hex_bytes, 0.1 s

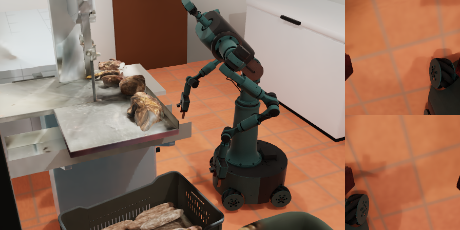R 73 1426 2716, -16 99 1, -9 -2 100, 86. L 252 1432 1923, -13 99 1, -13 -3 99, 86. Base. Camera 1410, 0 47 88, 100 0 0

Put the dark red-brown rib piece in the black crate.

80080080080080080000080080080080080080000082A7D07F5
